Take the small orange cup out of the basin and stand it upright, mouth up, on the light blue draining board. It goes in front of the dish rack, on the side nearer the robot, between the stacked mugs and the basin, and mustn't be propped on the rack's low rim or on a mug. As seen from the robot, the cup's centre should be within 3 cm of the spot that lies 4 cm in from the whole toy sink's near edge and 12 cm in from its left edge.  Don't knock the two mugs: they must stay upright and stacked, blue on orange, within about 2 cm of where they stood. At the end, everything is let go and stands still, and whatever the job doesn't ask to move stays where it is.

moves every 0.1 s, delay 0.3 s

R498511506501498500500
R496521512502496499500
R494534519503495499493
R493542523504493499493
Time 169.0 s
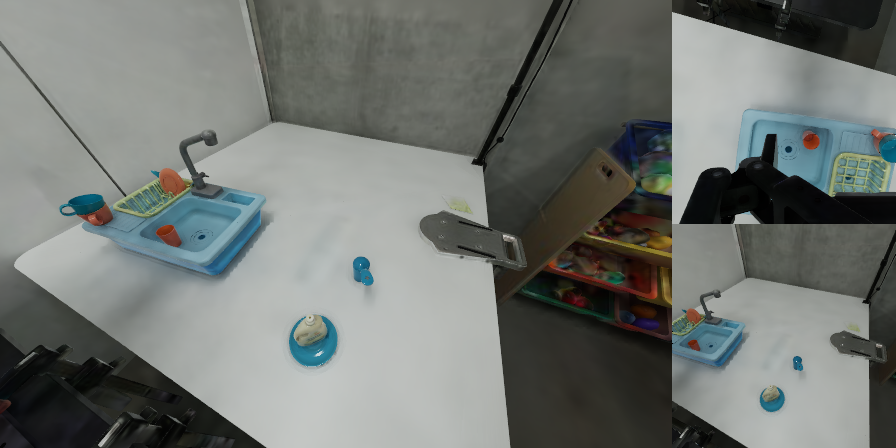C544 R400507318490598484401492513088e391418213

R493543523503493499494
R494544523503493499493
R495544523503494499492
R495545524504494498493
R496535518503494498500
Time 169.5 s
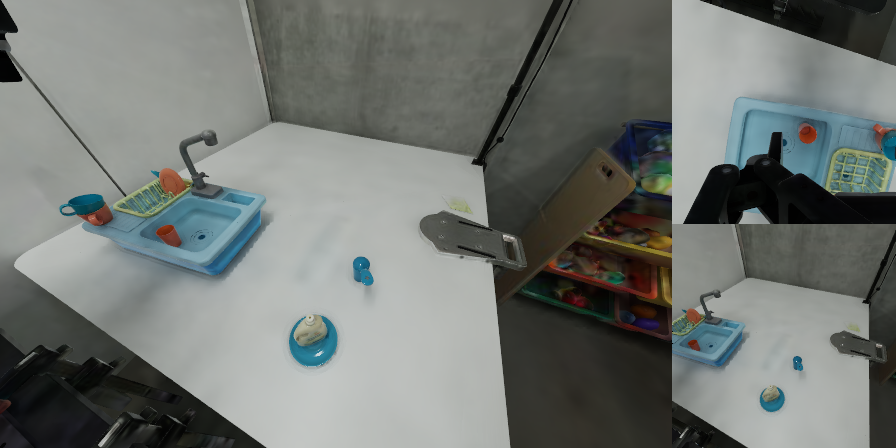C544 R397518324491599486401492509081e392418218

R496535518503494498493
R496536519503494498493
R496541521504494498494
R496535517503494499500
R496537516503494499492
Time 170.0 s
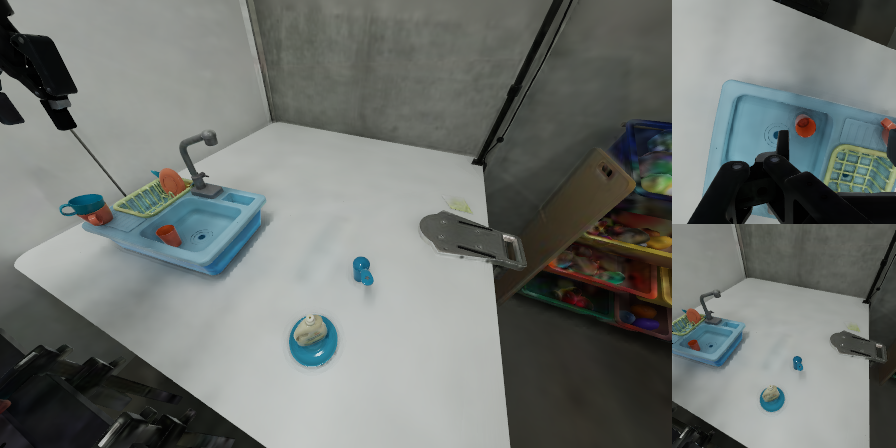C544 R395534332493599489400493504066e394419230

R496539517503494499492
R496543519503494498493
R496535515503495498500
R496538515503495499500
R496539516503495499500
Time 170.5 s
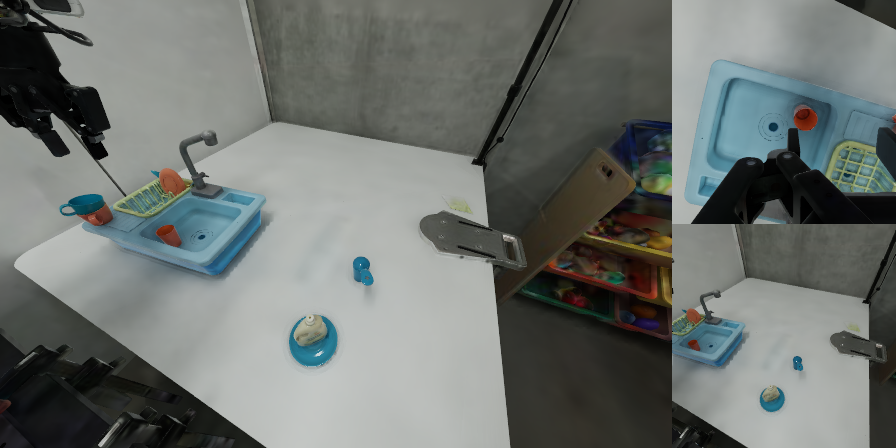C544 R394548337494599491400494499058e395421240

R496543517503494498500
R496536515503495499500
R496538515503495499500
R496539516503495499500
R496543517503495498500
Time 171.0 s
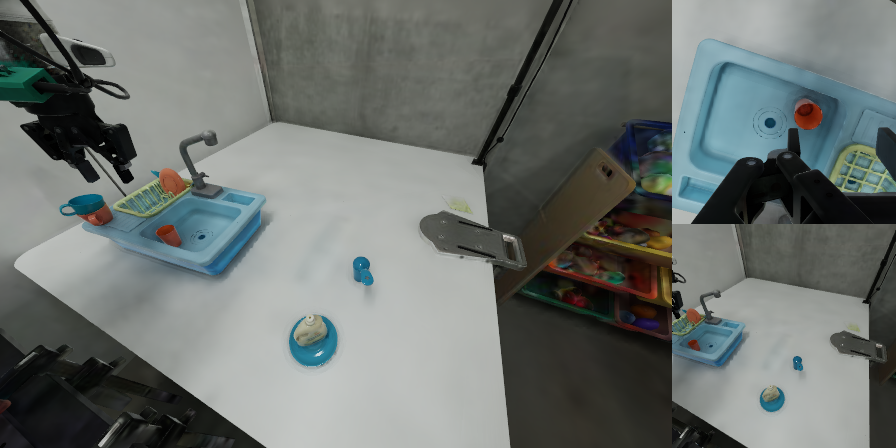C544 R392563341496600493400495494059e397425251

R497536515503496498500
R498536514503496498500
R500534514503496498500
R501531513503497498500
R501526511503498498500
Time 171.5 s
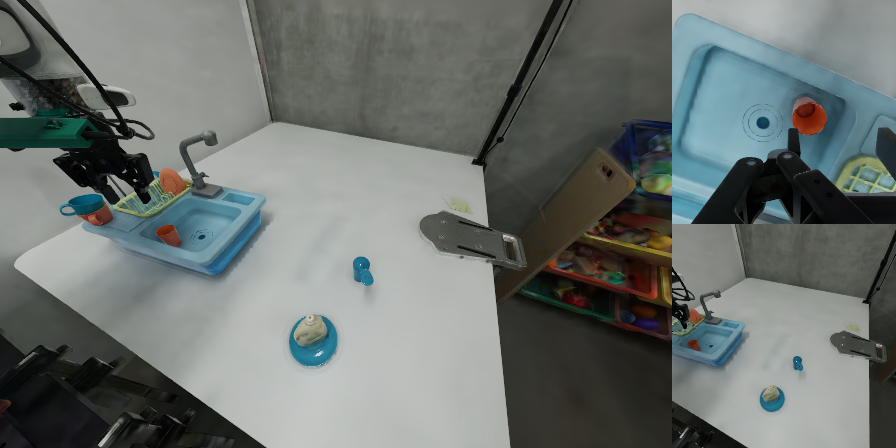C544 R391577344497600495401496488059e399431261

R501522510503498498500
R501518509503497498500
R501515509503498498500
R501513508503498498500
R501511507503498498500
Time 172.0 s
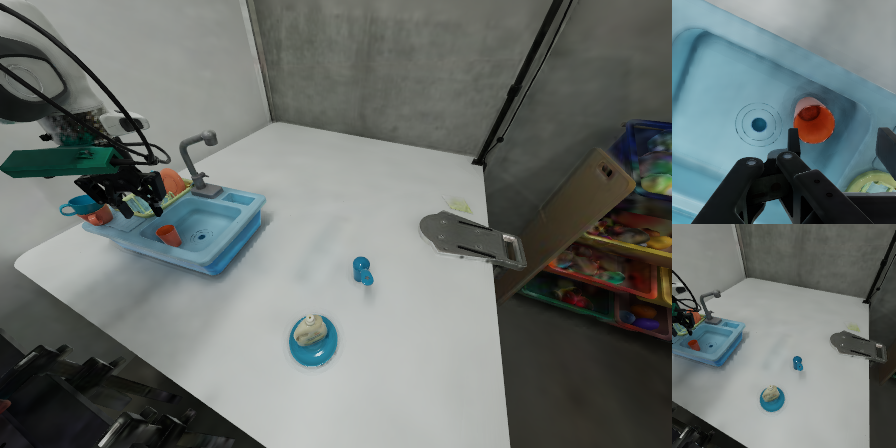C544 R390587345498600497401497483059e399436268

R502510507502499498500
R502510506
R502510507
R502508507
R501505507
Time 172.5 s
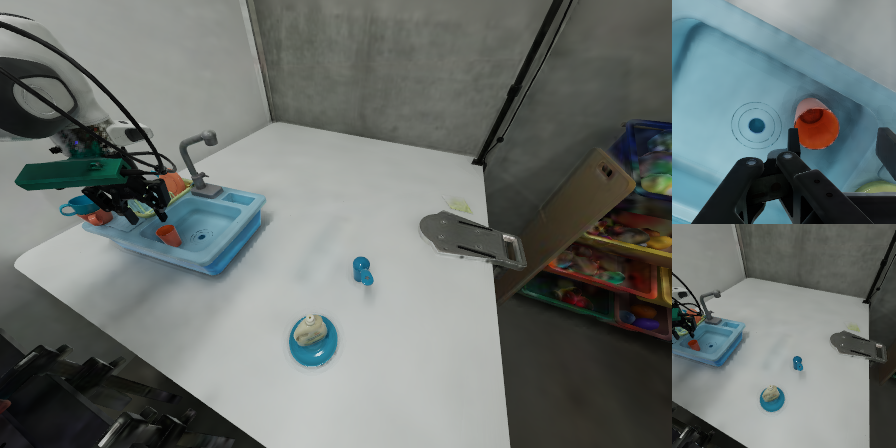C544 R390591346498600498402498481059e399438271

R501502506
R502501506
R502500506
R502500506
R501500504
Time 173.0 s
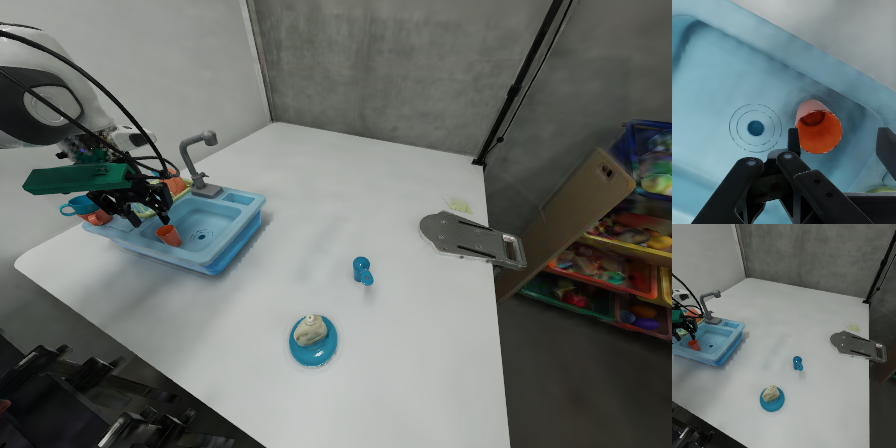C544 R390593346498600498402498480059e399440273

R500501503
hold
hold
hold
hold
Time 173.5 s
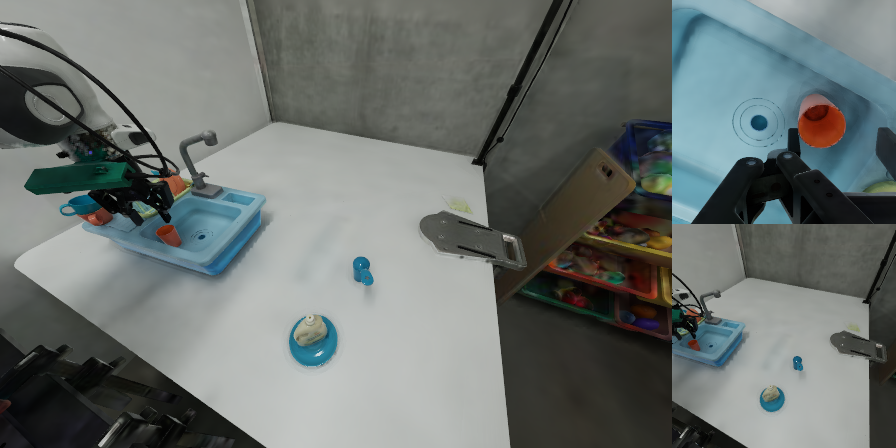C544 R391593348500600500402500481059e398440273

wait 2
R503505501
R505511502
R505517502
R504520502
R502519502
R501513502
R500510502
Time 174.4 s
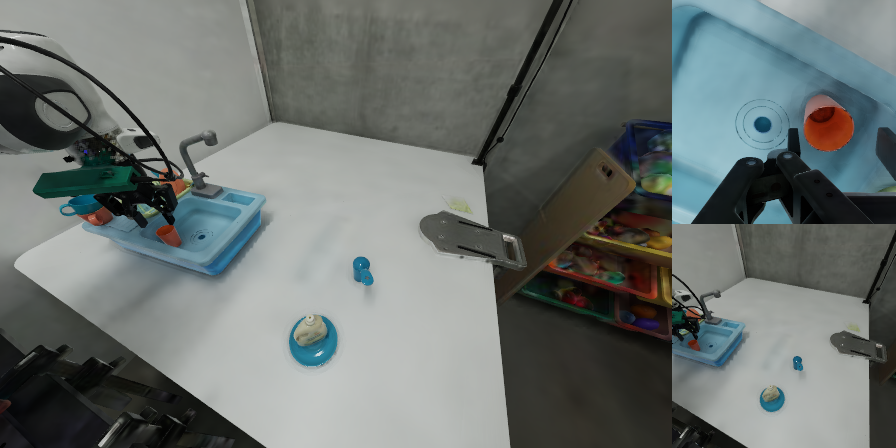C544 R392596348500600500402500481059e399442275

R500508502
R500509501
R500507501
R500507500
R500506501
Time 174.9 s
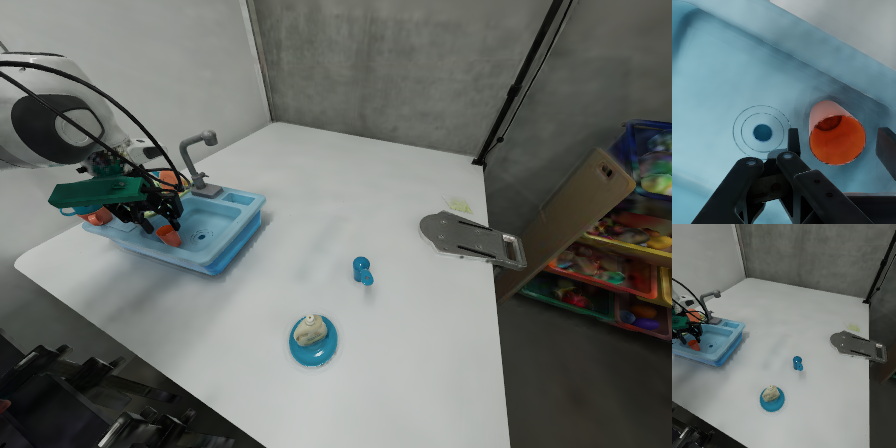C544 R392601348500600500402500481059e399445278

R500505501
R500504501
R499503501
hold
hold
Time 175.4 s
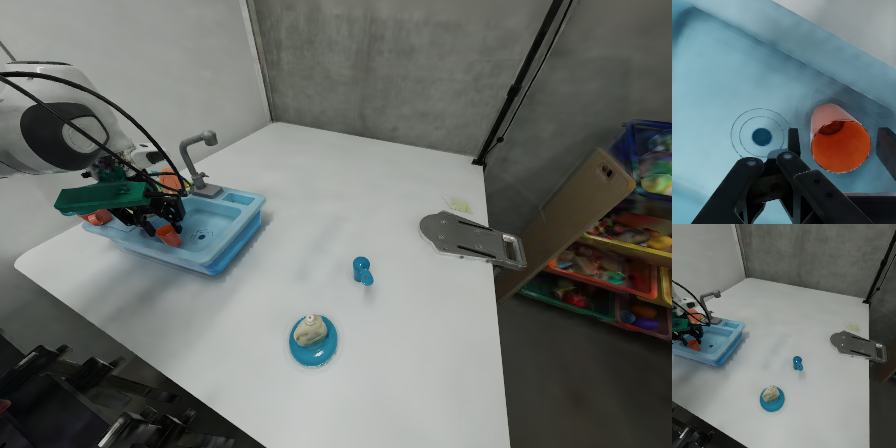C544 R392603348500600500402500481059e399447279

hold
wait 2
R500500500500500500460
R500500499500500500460
R500500499500500500460
R500500499500500500460
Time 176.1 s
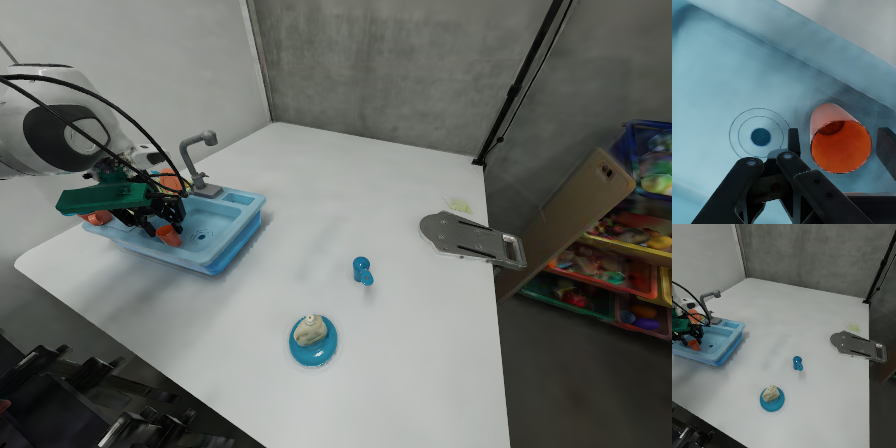C544 R392603348500600500402500481057e399447280

R500500499500500500460
R500500499500500500460
R500500499500500500460
hold
hold
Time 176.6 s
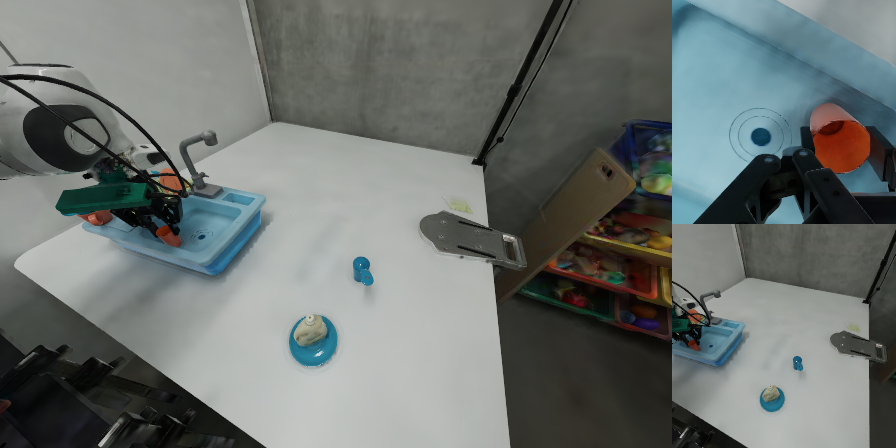C544 R392603348500600500402500481042e399446279

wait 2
R500492499
R500485499
R500472499500492500490
R500461499500485500490
R499450496499478500490
R499443492498474500490
R496441490498473500490
R492443488497472500490
R480454489497472500490
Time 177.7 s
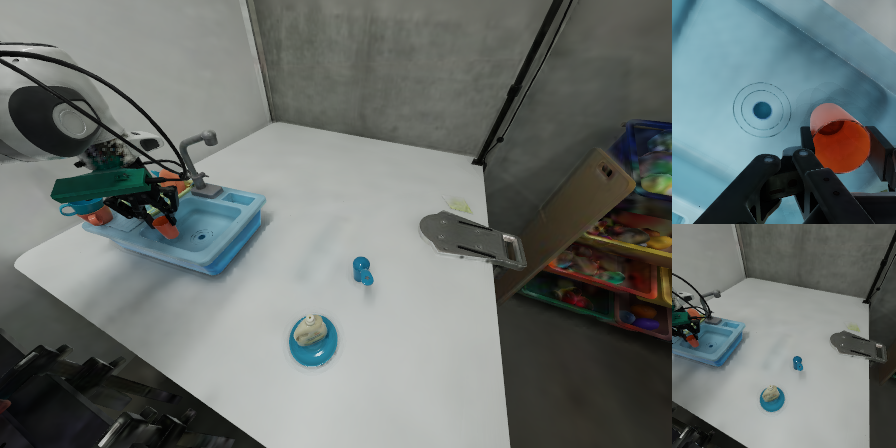C544 R391594352500600502406501466042e399442275

R469465490497472500490
R463479491497473500490
R464489492497475500490
R472494493497478500490
R478498496497479500490
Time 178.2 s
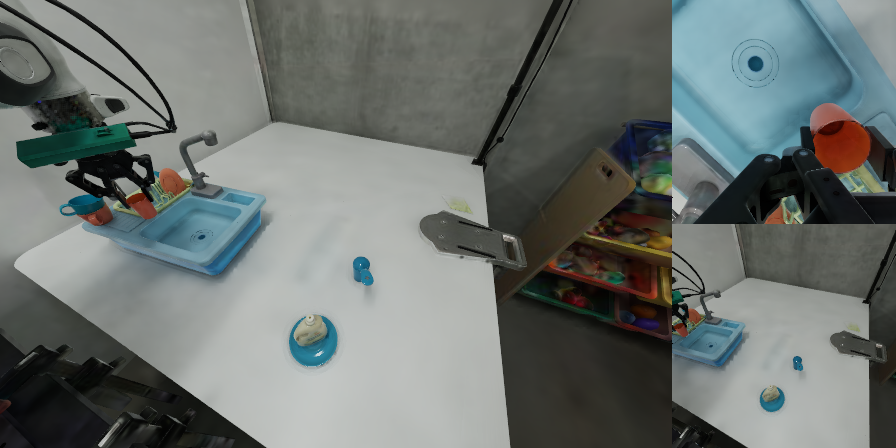C544 R382580352500600503421502438042e399435267

R483500497497481499490
R486502499497482499490
R489502500497485500490
R491502501497485500490
R493502502497485500490
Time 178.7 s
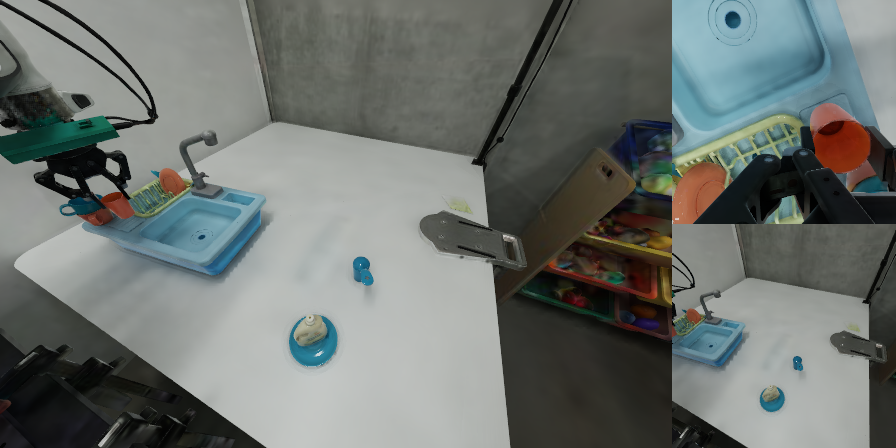C544 R372580351500600503437502422042e397435267

R493503502497483500490
R494502502497485500490
R496503502497489500490
R497503502498493500490
R499501502498495500490
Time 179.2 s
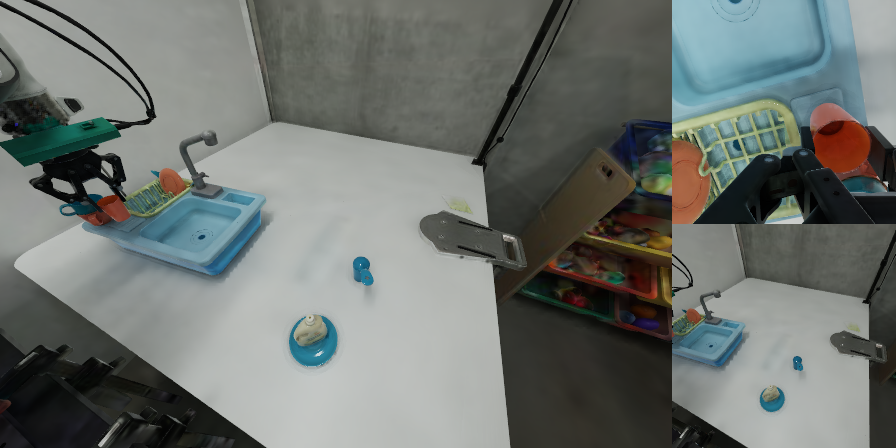C544 R369582351500600502450502413042e396436269

R499499502498496500490
R499498503498496500490
R499497503498496500490
R499497502498496500490
R499497502498496500490
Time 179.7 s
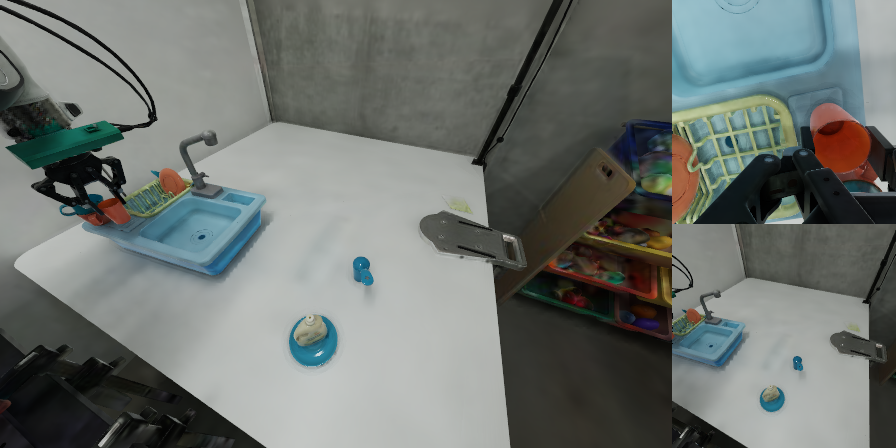C544 R369584351500600501453501412042e396438271

R500497501498497500490
R500498500
hold
hold
hold
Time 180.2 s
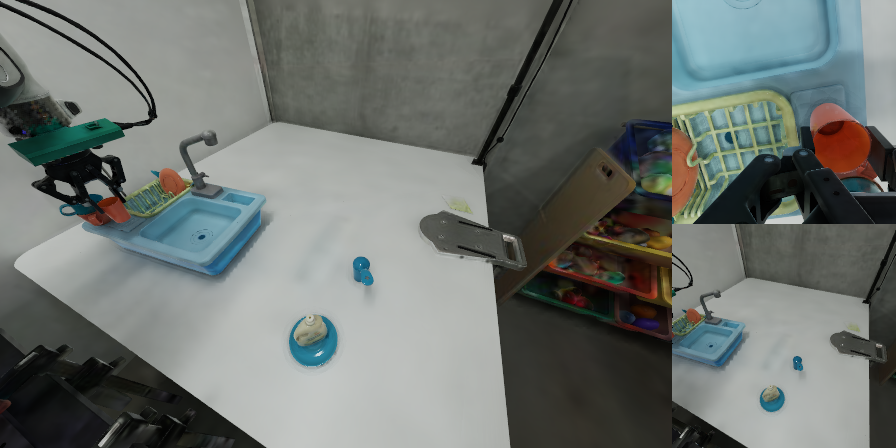C544 R368583351501600501456501410042e397438271

hold
hold
hold
hold
hold
